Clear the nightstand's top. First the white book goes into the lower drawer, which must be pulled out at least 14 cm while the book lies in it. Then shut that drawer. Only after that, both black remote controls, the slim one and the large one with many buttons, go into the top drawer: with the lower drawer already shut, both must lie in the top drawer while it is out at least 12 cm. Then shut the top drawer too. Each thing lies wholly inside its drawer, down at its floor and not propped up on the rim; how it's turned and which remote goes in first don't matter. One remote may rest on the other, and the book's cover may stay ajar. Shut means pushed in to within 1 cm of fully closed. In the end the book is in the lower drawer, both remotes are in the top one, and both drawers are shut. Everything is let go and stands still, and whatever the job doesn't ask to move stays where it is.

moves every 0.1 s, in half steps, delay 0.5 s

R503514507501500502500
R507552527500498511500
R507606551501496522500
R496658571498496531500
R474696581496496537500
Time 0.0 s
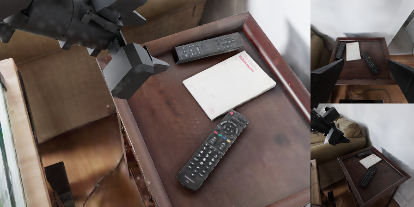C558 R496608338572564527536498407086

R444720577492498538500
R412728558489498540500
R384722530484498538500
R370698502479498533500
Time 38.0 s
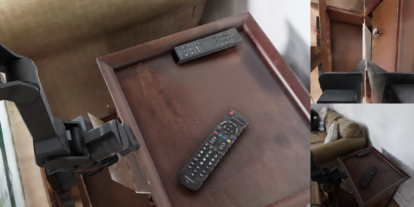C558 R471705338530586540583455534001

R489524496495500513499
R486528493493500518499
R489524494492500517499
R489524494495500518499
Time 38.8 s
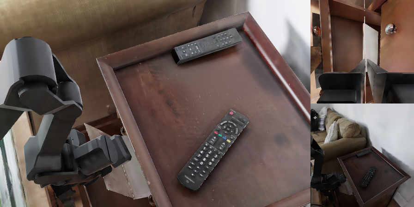C558 R467715336528588539584458534001

R493516494500506515499
R494516496503506516499
R492516497503506516499
R497514497503508516499
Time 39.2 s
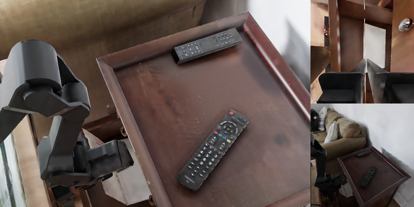C558 R466720335517592537588469536001

R497512497503508516499
R497508499502504510499
R497506499
R497504499
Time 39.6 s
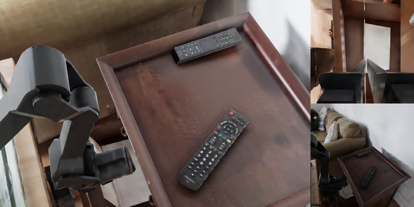C558 R464723334509592537592478532001

hold
R500502500500500500514
R500502500500500500513
R500500500500500500512
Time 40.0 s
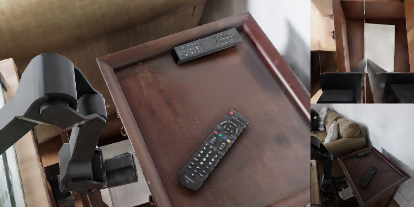C558 R463725334503593538595485529001

R500500500
hold
hold
hold
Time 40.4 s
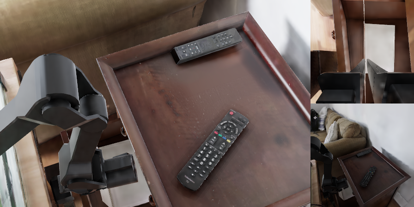C558 R463725334503593538595485529015

R500500504497514503507
R501500508496526506507
R504500509495534509509
R501498508495534509505
R501498508494534507510
R501500508496534506506
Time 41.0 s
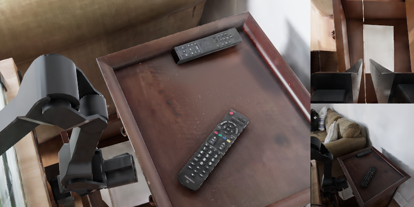C558 R464725334504593537595485527017

R501500508496534506510
R501498508496536506506
R501498508496536506510
R503498507498536505506
